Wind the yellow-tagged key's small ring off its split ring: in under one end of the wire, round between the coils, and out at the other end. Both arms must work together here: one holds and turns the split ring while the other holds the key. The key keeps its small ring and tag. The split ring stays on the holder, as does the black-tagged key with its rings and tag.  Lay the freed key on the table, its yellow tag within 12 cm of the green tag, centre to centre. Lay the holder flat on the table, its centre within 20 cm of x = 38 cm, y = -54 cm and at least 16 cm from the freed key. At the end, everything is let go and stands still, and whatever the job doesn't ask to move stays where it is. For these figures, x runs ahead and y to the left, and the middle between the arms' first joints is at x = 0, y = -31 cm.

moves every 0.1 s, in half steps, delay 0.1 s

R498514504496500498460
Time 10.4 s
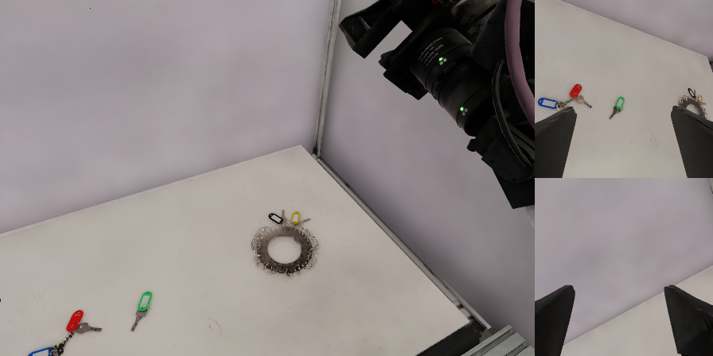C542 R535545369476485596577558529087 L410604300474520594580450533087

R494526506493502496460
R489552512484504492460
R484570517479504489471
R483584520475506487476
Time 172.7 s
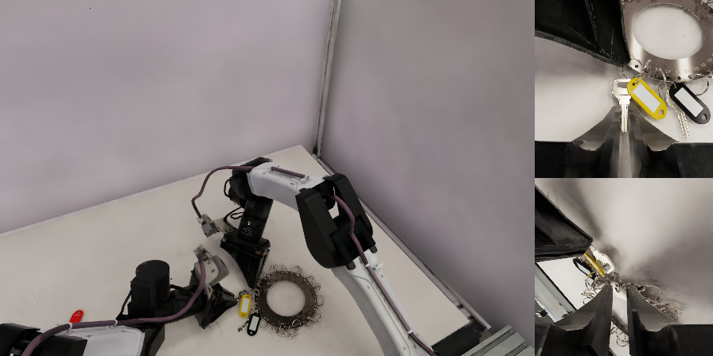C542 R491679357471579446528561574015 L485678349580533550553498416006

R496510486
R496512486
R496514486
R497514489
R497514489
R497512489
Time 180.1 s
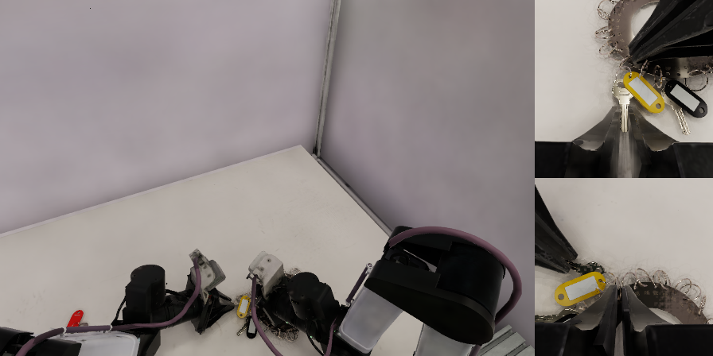C542 R494676352429532563561484577006 L483678347580533550553498415006

R497484510504504505500
R497484510504504505500
R498486508504502505500
R497488505
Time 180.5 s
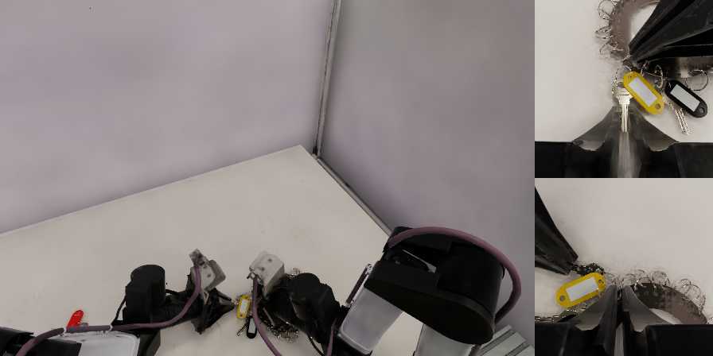C542 R494676352429531564562484577006 L483678347580533550553498415006

R495488504
R496492503
R497494501
R499496502
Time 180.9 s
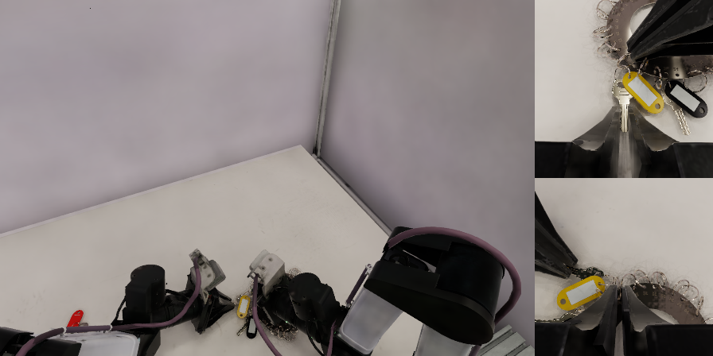C542 R493675352429529564562484576006 L483678347580533550553498415006

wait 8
R498500499
R500498500 L501502498
R500498500502500501500
R497496501 L502500496
R497494501503500504500 L502500496
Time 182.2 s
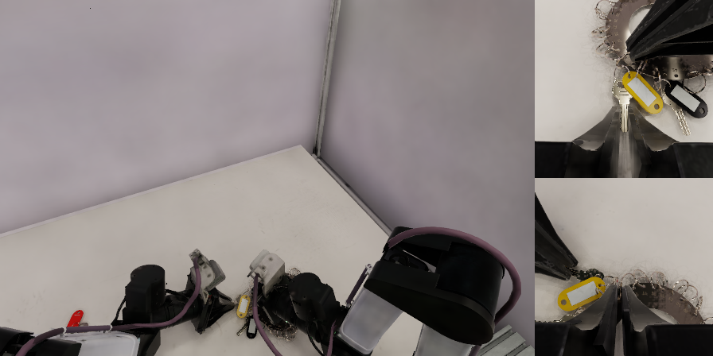C542 R493674353429528564563484576006 L483678347580532550553498415006

R498494499 L503502495
R500494500503500504500 L503502495
R501498498503500504500 L503502495
R501502498 L503502495
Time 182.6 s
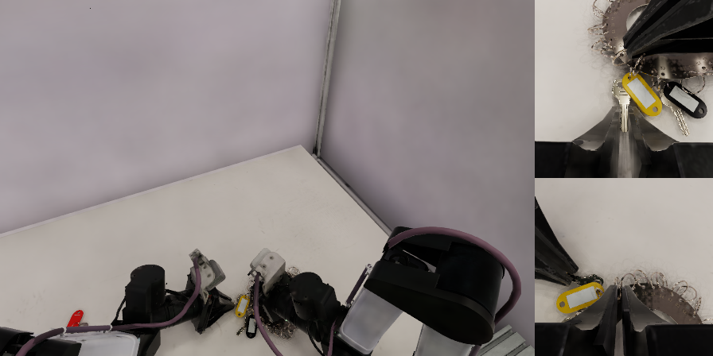C542 R493672353428525565563484576006 L483678347580532550553498415006

R500504496501498503500 L506502494
R500504496 L506500494
R500504496501498503500 L508500493
R500506496 L509500491
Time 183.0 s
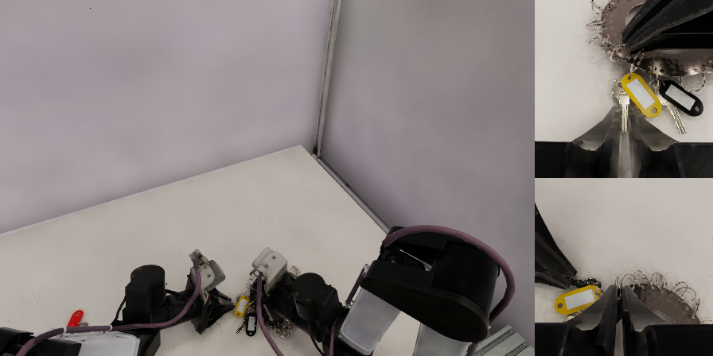C542 R493671353428522566564484575006 L483678347580533550554498416006

R501508494501498503500 L509500491
R501510494 L511498492
R499510493 L511496492
R499508493 L510496494
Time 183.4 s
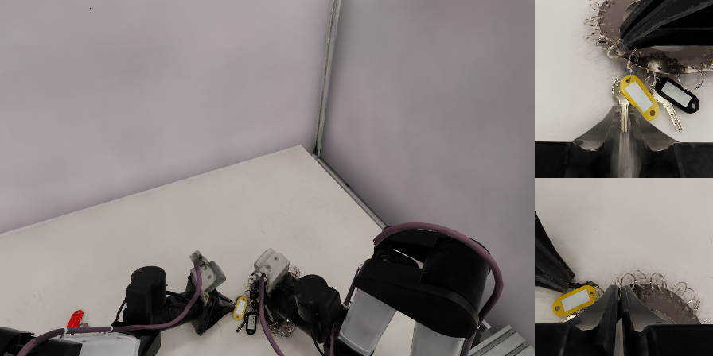C542 R493671354428520566564485575006 L483678346580533550554498416006

R499508493 L510494494
R499508493 L508492498
R498508495 L506488501
R498508495 L503488504
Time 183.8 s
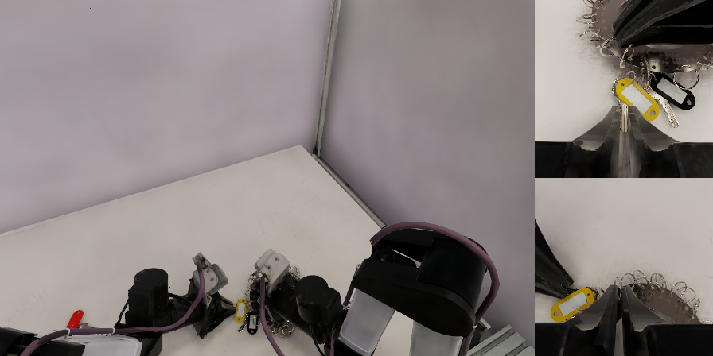C542 R493671353428520566564485575006 L485679345580534550553497416006

R498506495 L501488503
R498504495 L501490503
R498504495 L501490503
R499504497 L501492503
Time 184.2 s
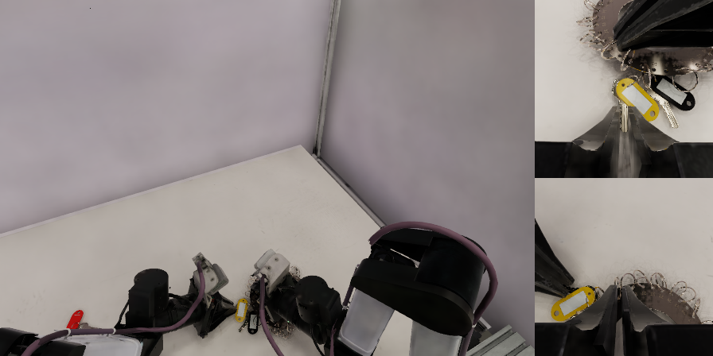C542 R493672353428520566564485575006 L485679345580533550554498416006

L501492503
L499494502
L500496500
hold
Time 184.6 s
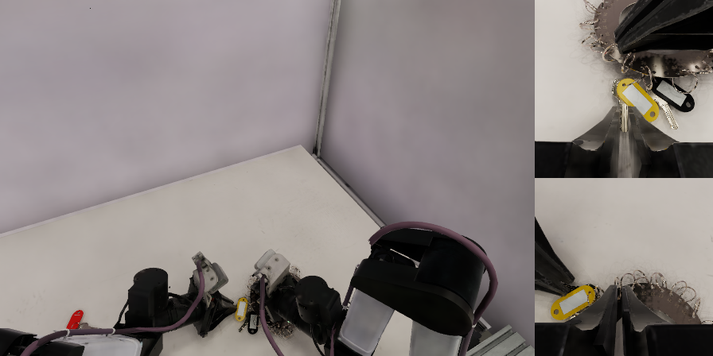C542 R493672353428520566564485575006 L485678346580533550554498416006

hold
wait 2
L494500494500496500495
L487498491500492500495
R500504500497500496500 L474494481499484502495
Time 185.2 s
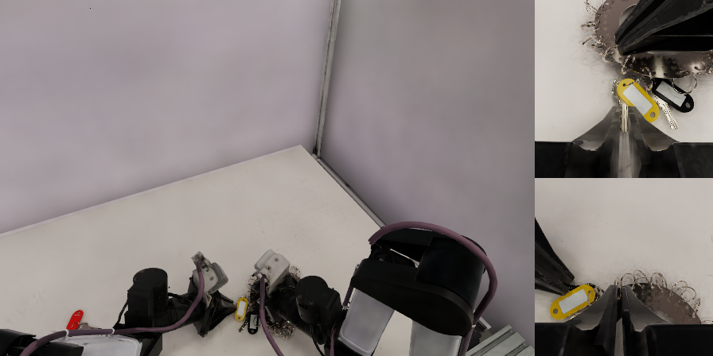C542 R493672353428521566564484575006 L484678345579533551555498416006

R500506500497500494500 L463488480499478502495
R497506501492500489500 L448482479500468500495
R494502503493500487500 L432480482502462501495
R490494506492500485500 L420486489502456501495
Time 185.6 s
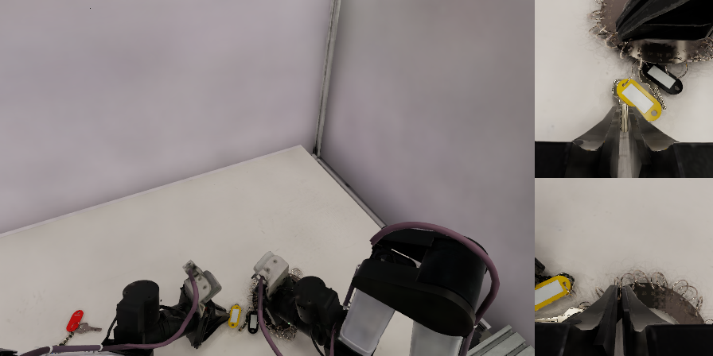C542 R494675353429527565563484576006 L480676339574534558563498422006

R489496508492500485500 L412488496499452502495
R489498508491500484500 L402494509499450502495
R490498506492500485500 L398500516499450502495
R491498504494500486500 L399510523499450502495
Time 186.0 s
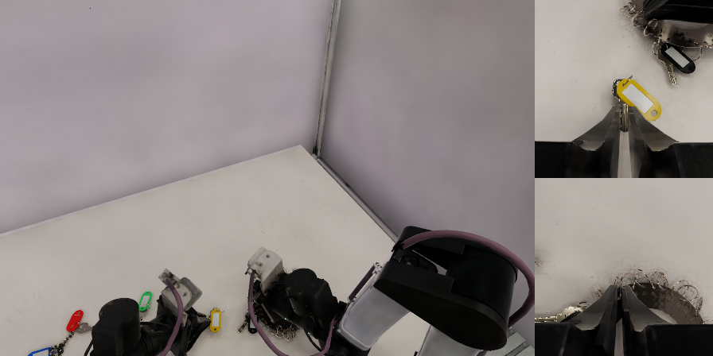C542 R494675353432536564562483576006 L468674337560535572577498437006

R492496502497498489500 L400520526499450502495
R492492502499498493514 L412526526499454502495
R494490503500498496510 L423528522499460502495
R491488504501498498508 L437532516499470502495
